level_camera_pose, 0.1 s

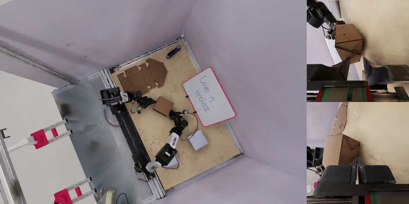R 152 1470 61, -19 38 90, 69 71 -15, 0. L 2 1443 130, 81 42 -41, -38 91 18, 47. Camera 1490, 0 100 9, 100 0 0
R538867265481538590569571485000 L501861282581542459462591518047

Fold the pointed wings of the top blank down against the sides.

R538867265480538590569571486000 L504857282582538458466592517067
